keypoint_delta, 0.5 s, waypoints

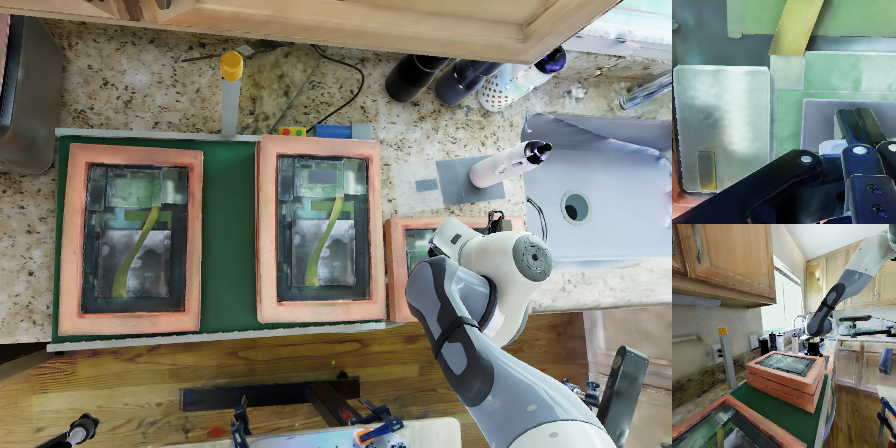R 425 890 40, 0 100 1, 4 1 -100, 1. Camera 934, 24 96 13, 97 -24 0

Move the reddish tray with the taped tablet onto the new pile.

R553464447496500550500498445
